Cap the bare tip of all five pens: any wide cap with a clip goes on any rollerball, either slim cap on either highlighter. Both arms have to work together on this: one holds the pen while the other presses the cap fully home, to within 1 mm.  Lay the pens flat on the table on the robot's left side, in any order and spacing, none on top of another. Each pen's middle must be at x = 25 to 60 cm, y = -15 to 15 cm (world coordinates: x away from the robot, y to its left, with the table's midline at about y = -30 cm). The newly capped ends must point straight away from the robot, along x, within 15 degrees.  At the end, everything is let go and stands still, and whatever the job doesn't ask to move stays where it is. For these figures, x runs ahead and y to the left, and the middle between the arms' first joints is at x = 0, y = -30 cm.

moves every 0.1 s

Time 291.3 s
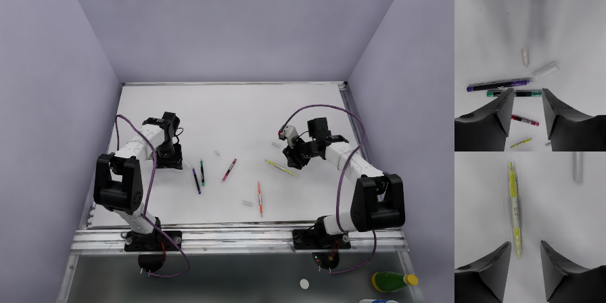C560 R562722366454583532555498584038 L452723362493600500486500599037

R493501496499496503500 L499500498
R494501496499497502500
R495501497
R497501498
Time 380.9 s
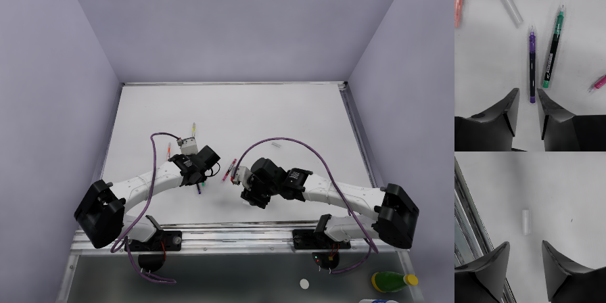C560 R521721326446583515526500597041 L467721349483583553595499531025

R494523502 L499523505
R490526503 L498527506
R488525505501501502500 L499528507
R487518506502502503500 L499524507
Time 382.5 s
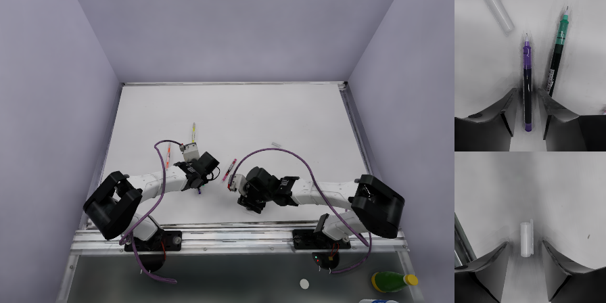C560 R519735326447584515526500597041 L467734352484582555595497531027

R495502503 L497508497496502502500
R496502503 L497507497496502502500
R496502502 L499505498497502501500
R497501502 L501503498
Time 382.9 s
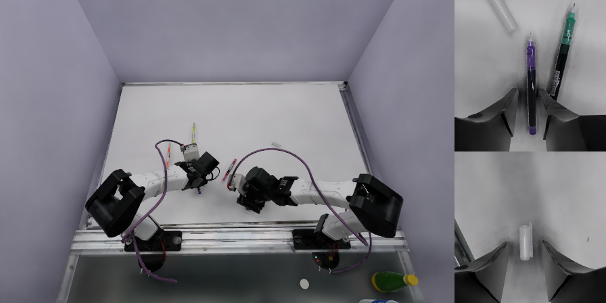C560 R518735326447583515527500596041 L466735351483583554595501530027

R498501501 L501502498
L501501499
L501501499
L501501498
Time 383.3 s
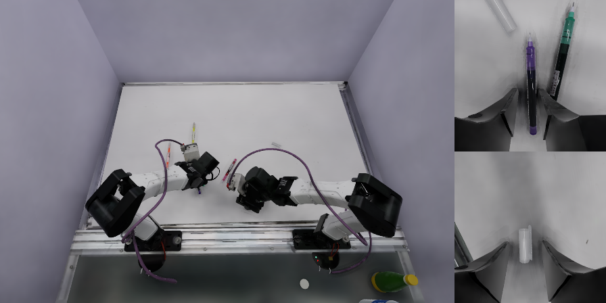C560 R518735327446583516527499596041 L466735351483583554596501529027

L501501499
L501501498
L501501498
L501501499
L501501499
R501501500500500500460 L501501499500499499473
R501501500500500500460 L501501499500500499473
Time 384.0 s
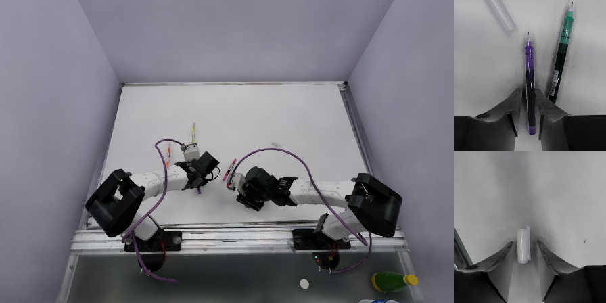C560 R518735327446583517528498596021 L467735352484583554596500528013

R500501499499500500472 L500501499500500500482
R500502498499500500488 L498502499500500501492
R500502498499500500488 L498501499500500501492
R500501498499500500488 L498501500500500501492
R500501498 L498501500
R500502498 L498501500
R500502498 L499501500
R500501498 L499501499
R501502498 L498501499
R501501498 L498501499
R501501498 L499501500
R501502498 L499501500
R501502498 L499501499
R501502498 L499501500
R500496498 L499496500
R501491498 L499491500
R500478500500498500490 L499478500
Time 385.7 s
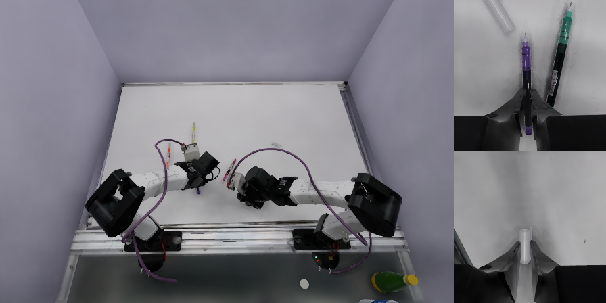C560 R518735327446583517528498596013 L467735351484583554596501528009

R499464502500497500490 L500465500499502500492
R494452512503491502490 L504455502499508497492
R486443523508484505490 L510449506500514492492
R483445532511478506490 L513453506499520490492
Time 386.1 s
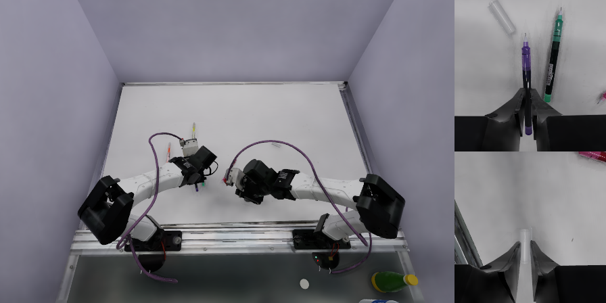C560 R516726330445583514522497598013 L467726352489584553597498522009

R486450536512474505490 L515458504498525489492
R486457536513471504490 L518462503497528488492
R486462534513469503490 L520462503498530487492
R485466533513468504490 L522462504499531486492
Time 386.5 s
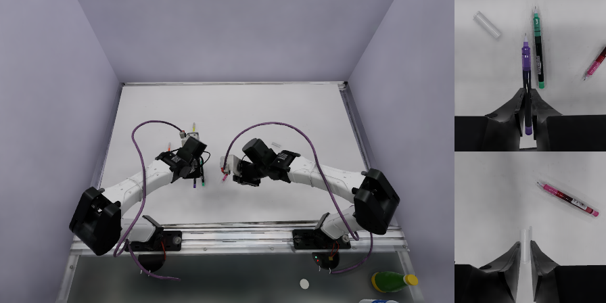C560 R511715342440580510500488599013 L469719353508587549599490502009

R484466533513467505490 L524461504499531485492
R484469534514467506490 L524462504500532485492
R484470534514467506490 L524463504500532484492
R484473532514467506490 L524466502500532484492
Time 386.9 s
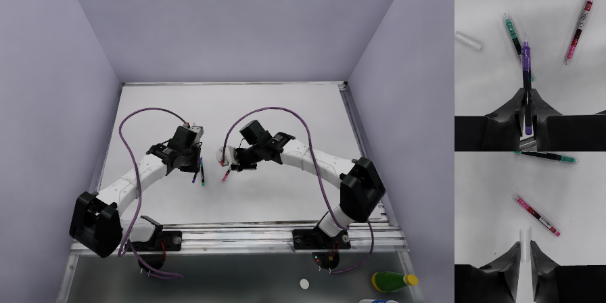C560 R506710353437577502475477594013 L472712354530586542595478478009

R484475532514467506490 L525470501499532484492
R489479521510475506490 L521476500500525488492
R491482518509477506490 L521477499500524488492
R492484515508478506490 L519477499500522488492
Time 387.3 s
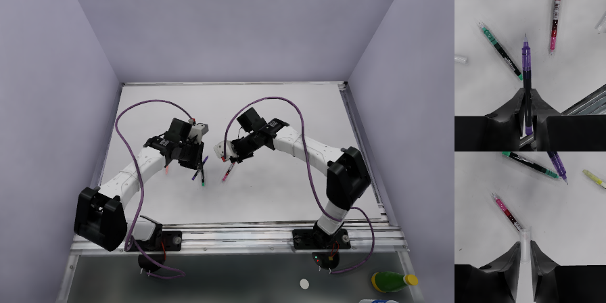C560 R503708361436576494455469584013 L475710354545584531586469459009

R490482518509479506490 L518476502501521488492
R493484515507484505490 L515478502501516489492
R496485511506486505490 L514480500502514490492
R496484509505487505490 L513480500502513491492
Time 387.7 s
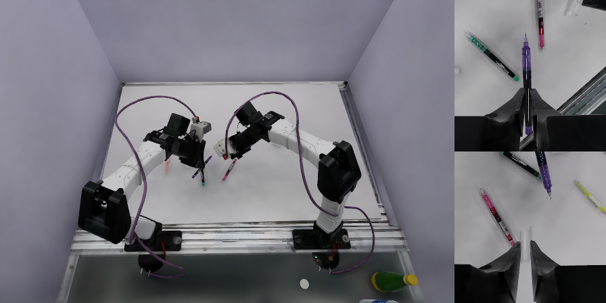C560 R500708366436576489445464575013 L477708355554581523578463449009

R496484510505488505490 L513480501502512491492
R496485511504489505490 L513480503502511491492
R497486509504490505490 L512481502501510491492
R497486508503491505490 L512481502501510492492
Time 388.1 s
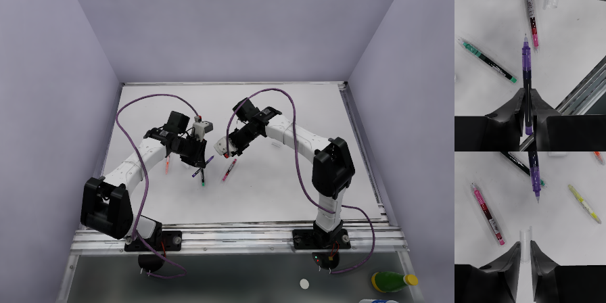C560 R499708369436576486439461569013 L478708355558580518572460444009

R498486507503492505490 L511481502502509492492
R498485507503492505490 L511481502502509492492
R499484505502494505490 L510482501502507493492
R500484503501496505490 L509482501502505494492
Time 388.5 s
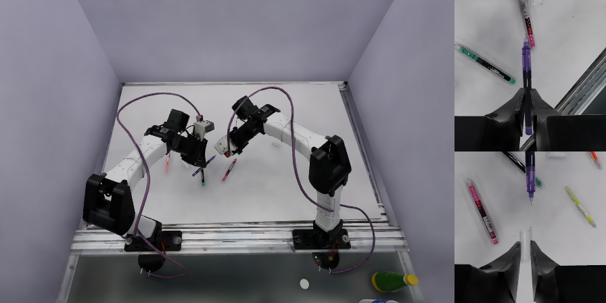C560 R498708370436575485436459565013 L479707355560578514569458441009

R500484501501497505490 L509482501502504494492
R500484501501498505490 L508482502502503494492
R500484501501498504490 L508482502502503494492
R501485502501498504490 L507484502502502495492
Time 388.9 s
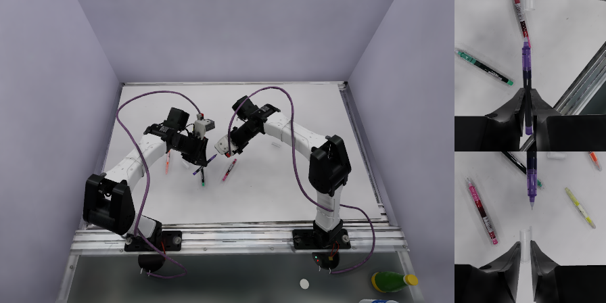C560 R498708370436575484436459564013 L480705355562577514567457439009

R501485502501498504490 L505490500501502497492
R500487501501499503490 L502496499
R500491499 L501498499
R499494498
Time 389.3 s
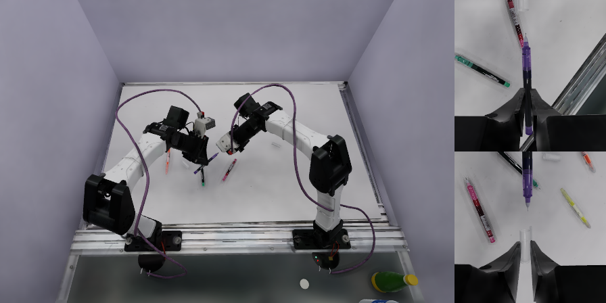C560 R498706371434573483436457564013 L481703355565575513564455438009

R499495499
R499495499
R499495500
R500495500
R500495500
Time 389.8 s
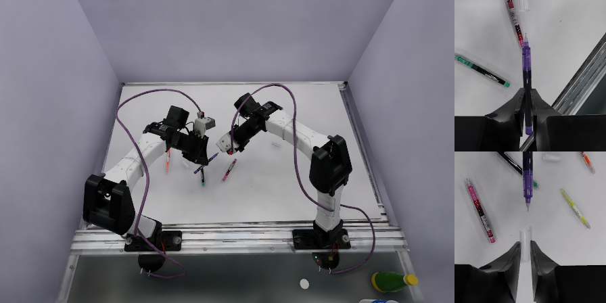C560 R498705371434573483436457564013 L481703355565575513564455438009

R500496500
hold
hold
R500502501
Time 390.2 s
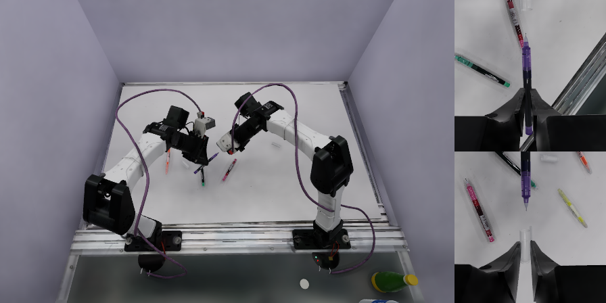C560 R499704371434573484436456563013 L481703355565575513564455438009

R500502501
R500502501
R500502501
R500502501
R500502501
hold
R497502498
R494502496
R492502495
R493502495
R492502495
R492502495
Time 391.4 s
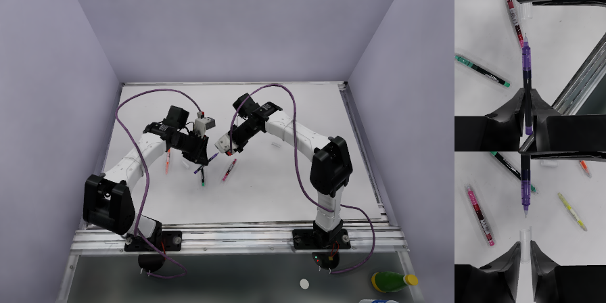C560 R497704369433573483436456563013 L481703355565575513564455438009

R492503494501501499490
R492503494
R495503496
R498504498
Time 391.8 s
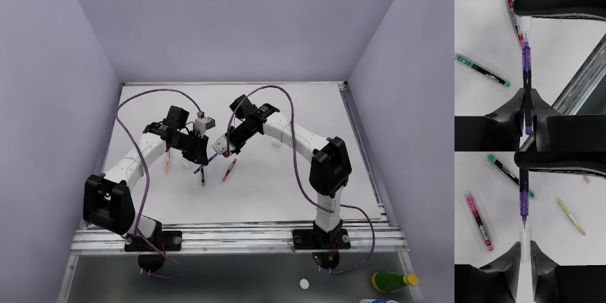C560 R495704368433573483436456563013 L481703356565575513564455438009

R500504500
R500504500
R500504500
R500504499
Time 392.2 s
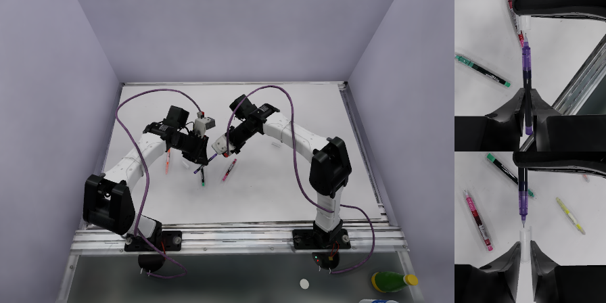C560 R495704368433573483436456563013 L481703356565575513564455438009

R500504499
R501503498
R501502499
hold
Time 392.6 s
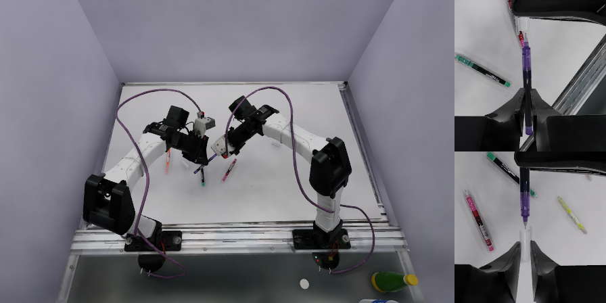C560 R495705368434574484436456563013 L481703356565575513564455438009

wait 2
R499499498
R498499496
R497499496
R497499496
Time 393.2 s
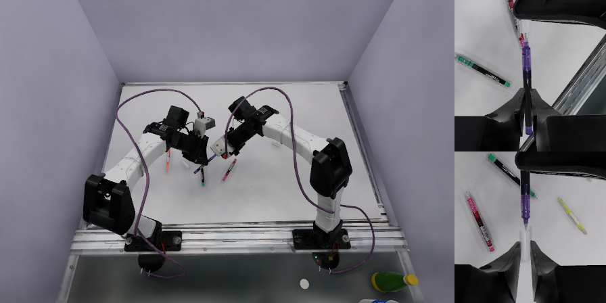C560 R494704367434574484436456563013 L481703356565575513564455438009

R497500497
R497500497
R495501495
R493500494
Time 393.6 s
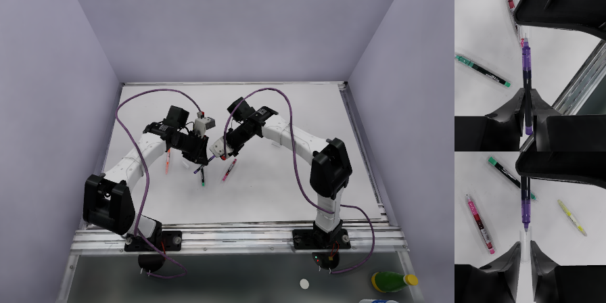C560 R493704366434574484436456563013 L481703356565575513564455438009

R492500493
R492500493
R490500488499499501490 L502497505503500498492
R487500483497497502490 L505494509505500497492
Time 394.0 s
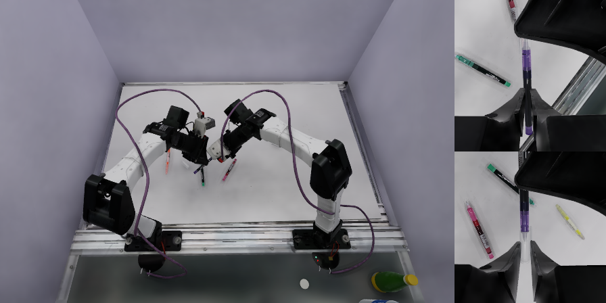C560 R491704364434574485436455563013 L481703356564575513565456438009

R483498477495495504490 L509490516509501495492
R480496472492492506490 L512486521512501494492
R478495468491491507490 L513484525514501493492
R476494464490489508490 L515480529516501491492
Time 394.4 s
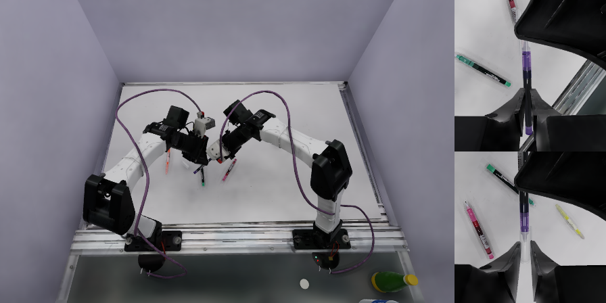C560 R491704364434574486436455563013 L481703356564575513565456438009

R474493461489488509490 L516478532518501490492
R473492458488487510490 L518476534519502490492
R472491456488487510490 L519474536521502489492
R471490454487486511490 L520472538522502488492
R472491453486486510490 L520471538522502488492
R471490450485485511490 L521470540523502487492
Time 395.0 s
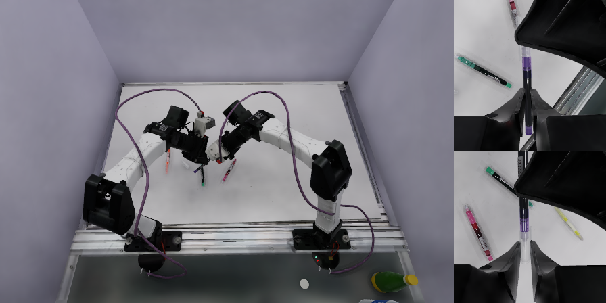C560 R490704364434573486437455563013 L481703356565575514565456438009

R470490449485484512490 L522469541524502487492
R470490449485484512490 L522469541524502487492
R471490449485484512490 L522469541524502487492
R471490449485484512490 L522469541524502487492
R471490449485484511490 L522469541524502487492
R471490449485484511490 L522469541524502487492
R471489449485484511490 L522469541524502487492
R471490449485484511490 L522469541524502487492
R471490449485484511490 L522469541524502487492
R471489449485484511490 L522469541524502487492
R471490449485484511490 L522469541524502487492
R475492457487486510490 L518473535520502489492
R479494464489489508490 L515478528517501491492
R487497476493493504490 L509486517510501494492
R495501489496497501490 L503495506504500497492
R495501490496497501490 L502496505503500498492
R497502494497498500515 L501498501501500499492
R500503497499499499515 L500501497499500500492
R500503498498499499514 L500501498
R501503499 L499501497
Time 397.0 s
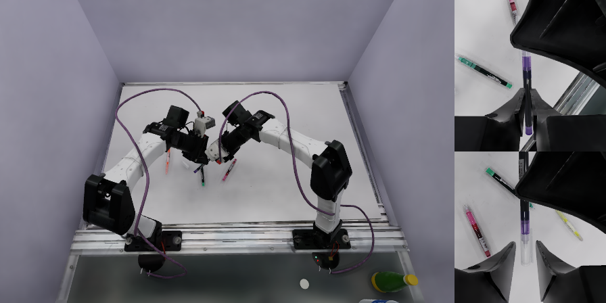C560 R490704364434573486437455563027 L481703356565575514565456437009

R509502507 L495501494
R516502514498500499500 L491501490
R517502515497506500510 L480501489500496502492
R514500515496511502510 L469502489500493504492
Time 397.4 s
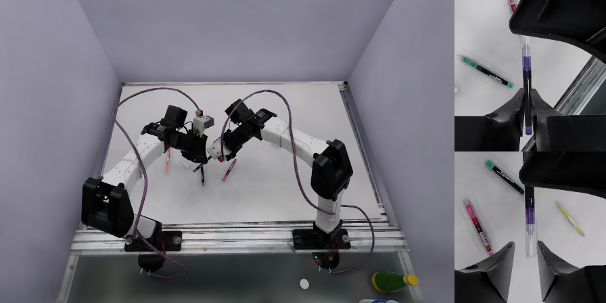C560 R492704365434574487437455563029 L481702356565574516565457437009

R506500508494517503507 L458506495499487508492
R501501501493521504500 L451510503499483511492
R501503499492520502500 L456514506499484512492
R495501503494521503500 L458518505498484512492
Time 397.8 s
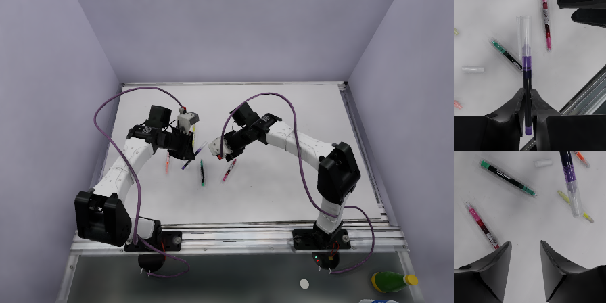C560 R494705366431572495451458576037 L468700360556577530577465446009

R489497504496522505500 L459521505498483512492
R490498503497519504500 L462520504498484510492
R490497504497521505500 L460522507499483510492
R489496506497522505500 L460523510500482510492
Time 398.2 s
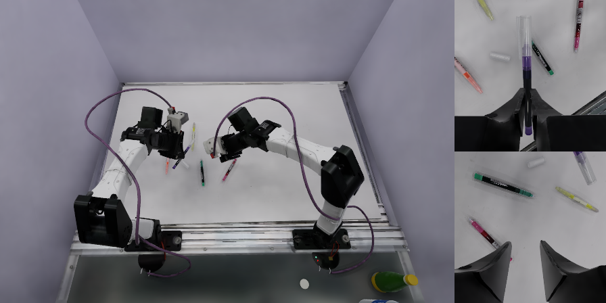C560 R492705364429570504466461586037 L457703363544581539587473457009

R491497507498521505500 L464523510500483509492
R490498506498521505500 L462526511501482510492
R490498506498522506500 L461528513502481510492
R491497507498521505500 L463529512502482509492
